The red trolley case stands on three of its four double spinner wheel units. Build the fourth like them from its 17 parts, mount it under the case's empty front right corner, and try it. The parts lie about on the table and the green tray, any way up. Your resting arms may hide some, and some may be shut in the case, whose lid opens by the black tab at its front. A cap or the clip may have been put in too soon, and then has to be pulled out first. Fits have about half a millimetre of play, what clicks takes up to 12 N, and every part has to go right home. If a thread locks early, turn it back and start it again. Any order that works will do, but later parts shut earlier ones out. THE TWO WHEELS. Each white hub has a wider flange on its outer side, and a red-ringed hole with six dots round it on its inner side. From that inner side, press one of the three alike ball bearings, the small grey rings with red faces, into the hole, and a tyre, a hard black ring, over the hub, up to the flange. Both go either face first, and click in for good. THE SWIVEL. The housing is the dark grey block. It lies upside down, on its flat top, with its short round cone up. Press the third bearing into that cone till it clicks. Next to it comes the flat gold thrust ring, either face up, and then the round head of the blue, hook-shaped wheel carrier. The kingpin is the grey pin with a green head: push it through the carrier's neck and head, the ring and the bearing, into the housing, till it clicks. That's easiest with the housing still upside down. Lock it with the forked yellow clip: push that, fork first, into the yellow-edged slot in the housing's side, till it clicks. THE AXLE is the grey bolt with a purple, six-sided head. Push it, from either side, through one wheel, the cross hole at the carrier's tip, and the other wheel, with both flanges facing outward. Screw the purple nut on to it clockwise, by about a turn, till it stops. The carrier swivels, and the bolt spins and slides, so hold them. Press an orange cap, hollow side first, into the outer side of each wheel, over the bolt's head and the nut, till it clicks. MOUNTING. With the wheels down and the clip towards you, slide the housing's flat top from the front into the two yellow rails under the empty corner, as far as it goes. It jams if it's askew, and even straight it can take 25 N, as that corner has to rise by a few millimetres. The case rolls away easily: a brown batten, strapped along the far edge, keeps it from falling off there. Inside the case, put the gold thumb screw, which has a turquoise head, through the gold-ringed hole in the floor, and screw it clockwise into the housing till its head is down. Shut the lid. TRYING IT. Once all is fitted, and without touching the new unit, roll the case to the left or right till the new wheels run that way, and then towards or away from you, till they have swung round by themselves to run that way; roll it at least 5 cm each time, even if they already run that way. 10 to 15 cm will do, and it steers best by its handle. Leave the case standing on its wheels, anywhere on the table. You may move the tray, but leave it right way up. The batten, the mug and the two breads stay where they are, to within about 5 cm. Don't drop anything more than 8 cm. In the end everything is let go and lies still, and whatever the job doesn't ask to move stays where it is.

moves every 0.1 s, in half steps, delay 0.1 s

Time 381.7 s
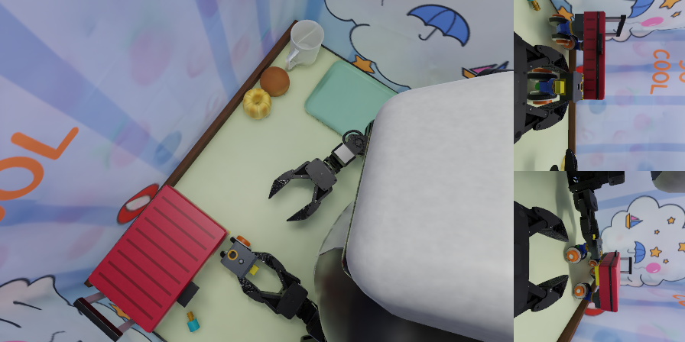C577 R510694268423517438437500578069e631641293 L489691238420492559560500580052e549638155

hold
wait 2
L493502508
L487504513497502500490
L484508515
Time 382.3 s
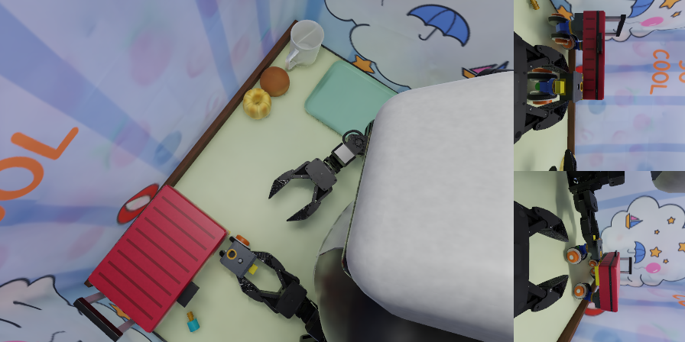C577 R510694268423517438437500578069e631641293 L488691239420492559560500580052e548638155

L485506517496504498490
L485506514e476502488
L487502510e477504490
L490502510
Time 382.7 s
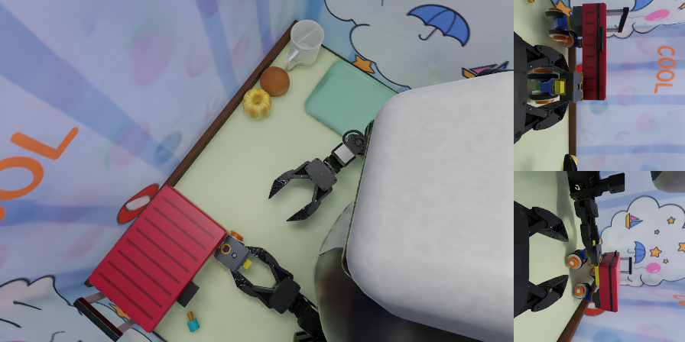C577 R510694268423517438437500578069e631641293 L485692242421494560561501580052e546639154

L490502510
L490502510
L489502511
L490502507
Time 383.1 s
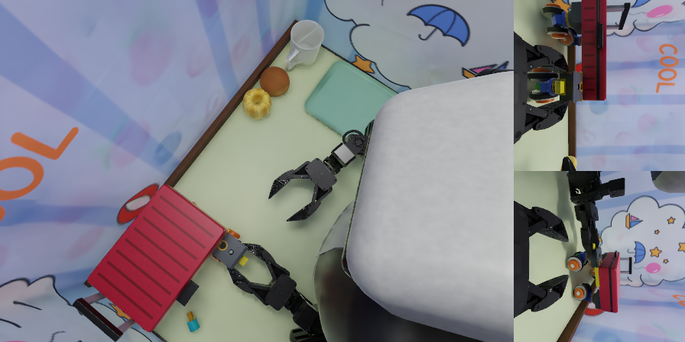C577 R510694268423517438437500578069e631641293 L483692244421494561561501579052e544639154

L489502506
L489502506
L492502506e482504496
L497502502e485502497
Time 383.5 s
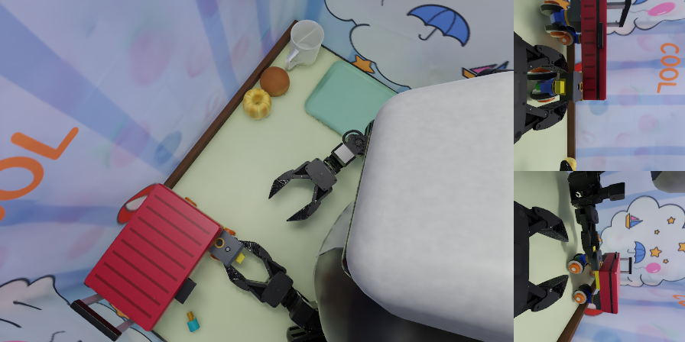C577 R510694268423517438437500578069e631641293 L481692245421494561561501579052e543640154

hold
hold
hold
L496502505498498501490
L489502509498496501490
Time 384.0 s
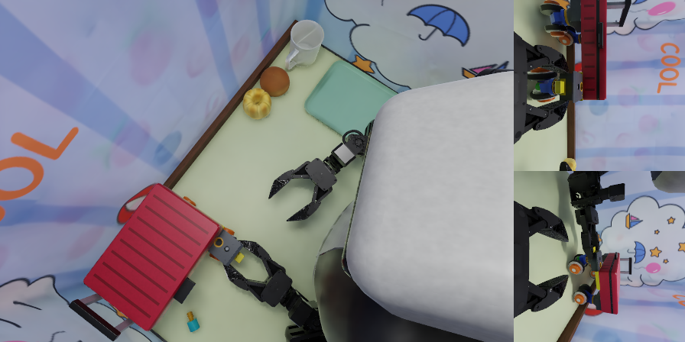C577 R510694268423517438437500578069e631641293 L480692245421494561561502580052e541641155

L487502510500494500490
L486500508500494500490
L489500506
L489500506500494500490
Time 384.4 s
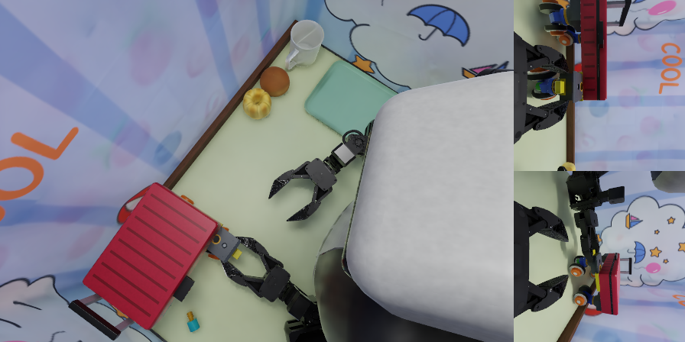C577 R510694268423517438437500578069e631641293 L479692247419494558558502581052e542642156

L488500507500494500490
L489500506e485508504
L494500502e483506498
hold
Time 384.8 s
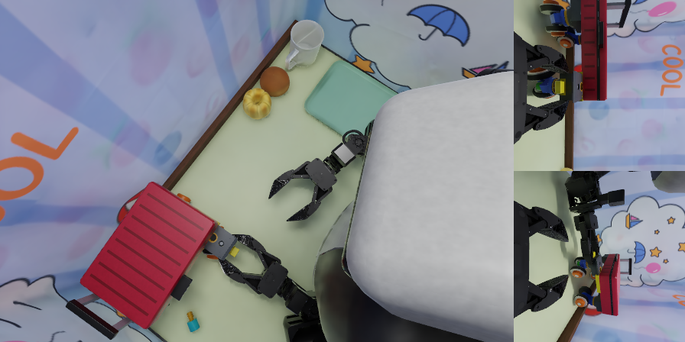C577 R510694268423517438437500578069e631641293 L477692248417494556556502583052e541642157

hold
hold
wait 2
L494500505500498500490
L489500509
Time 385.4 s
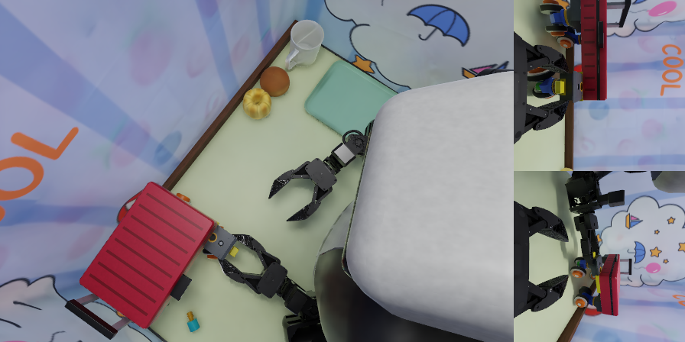C577 R510694268423517438437500578069e631641293 L477692249417494556556502583052e541643157

L484500509500496500490
L486500508
L491500504
L489500506502496499490
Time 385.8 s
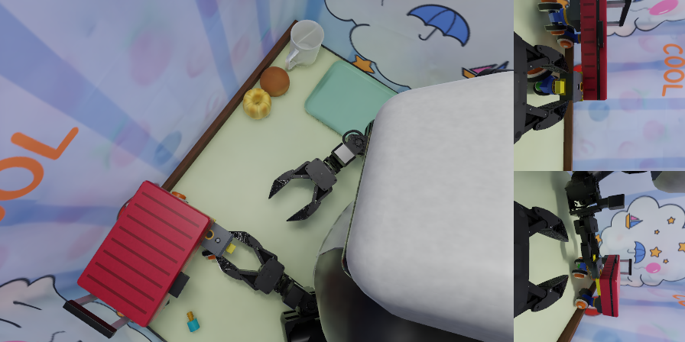C577 R510694268423517438437500578069e631641293 L475692250417494555555502584052e540644158

L488500507e485508504
L489500506e483506501
L494500502
hold
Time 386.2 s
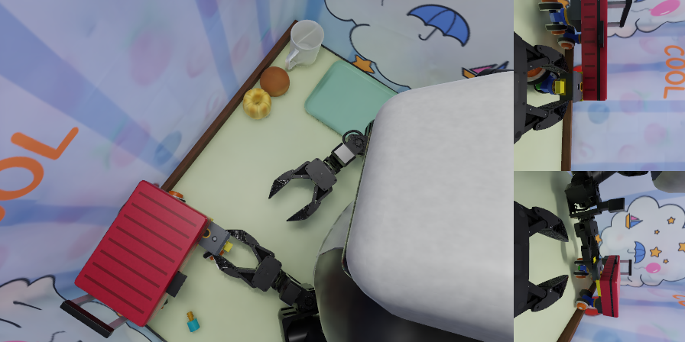C577 R510694268423517438437500578069e631641293 L473692251416494553553501585052e539644159

hold
hold
L494500505500496500490
L488500507
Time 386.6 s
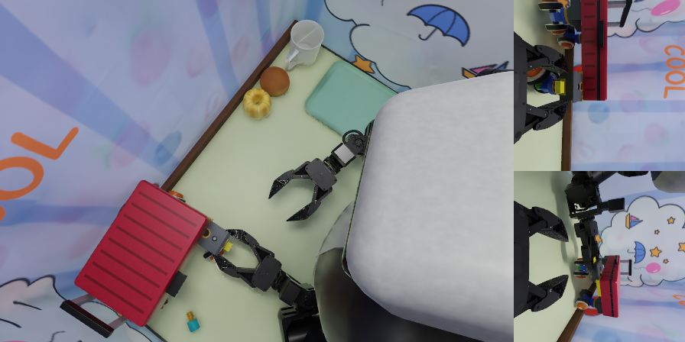C577 R510694268423517438437500578069e631641293 L472692251415494553553501585052e538645159

L486500508500496500490
L486500508500496500490
L489500506
L488500504499496498490
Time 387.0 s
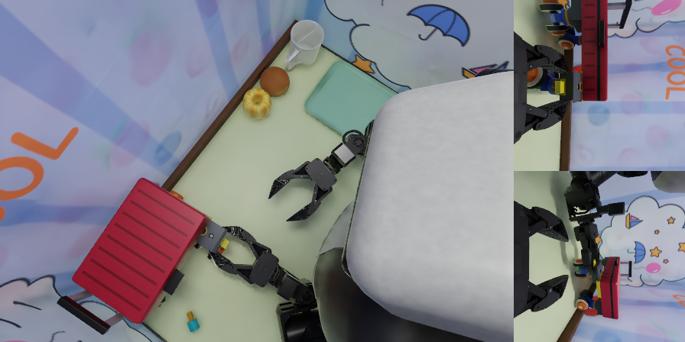C577 R510694268423517438437500578069e631641293 L470692253414494551551501586052e538646160

L486500505499494498490e486506501
L491500504e483506501
L496500505
hold
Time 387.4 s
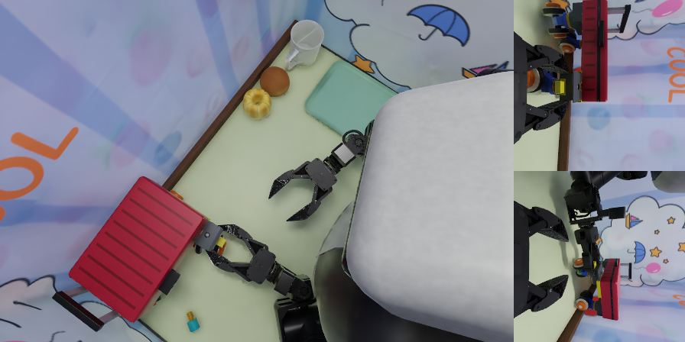C577 R510694268423517438437500578069e631641293 L468692254413495549549501587052e537646161

hold
hold
hold
L495500504500504500490
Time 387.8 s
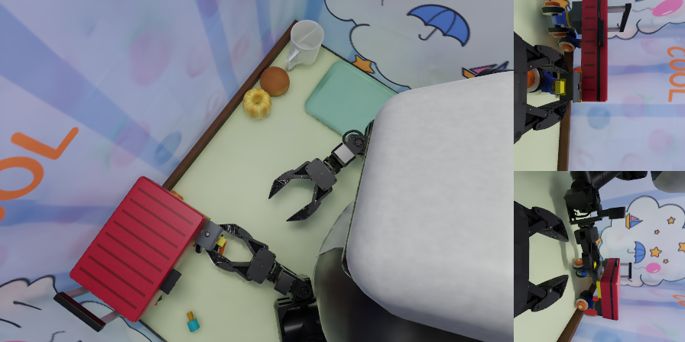C577 R510694268423517438437500578069e631641293 L468692254413495549549501587052e536646161

L489500506
L485500507500504500490
L484500505500504500490
L490500503
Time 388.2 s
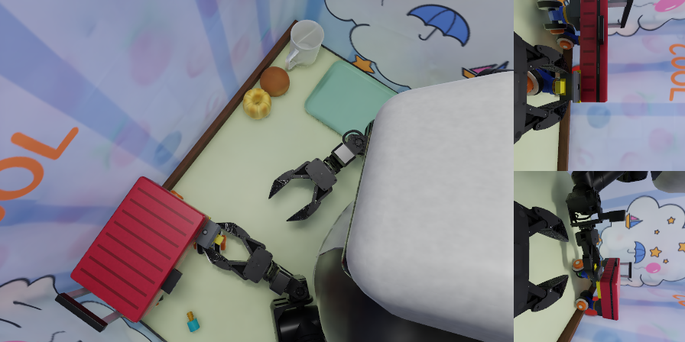C577 R510694268423517438437500578069e631641293 L466692255415495552552501585052e534647160

L490500503500504500490
L488500504
L490500503500504500490
L494500499
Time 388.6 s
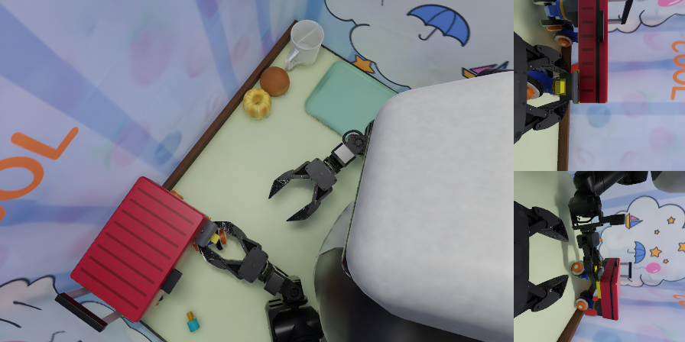C577 R510694268423517438437500578069e631641293 L464692256416495554554501584052e532647160

hold
hold
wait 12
L494500505
L489500509501498502490
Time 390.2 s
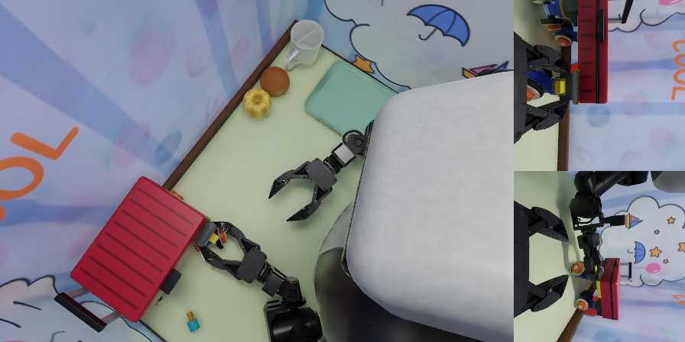C577 R510694268423517438437500578069e631641293 L464692256416495554554501584052e531647160

L486500511
L486500511
L489500509500498503490
L489500509
